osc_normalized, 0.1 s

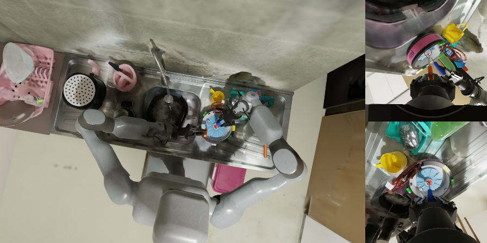R 399 -180 142, -34 30 -89, -72 -69 4, 20. L 341 -107 150, 20 -93 -32, 81 -3 58, 19. Camera 263 3 1490, 8 2 -100, 20 -98 0

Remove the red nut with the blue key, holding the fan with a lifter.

[0.006, 0.003, 0.006, 0.001, -0.003, 0.005, 1.00, 0.003, 0.000, 0.000, 0.000, 0.000, 0.000, 1.00]
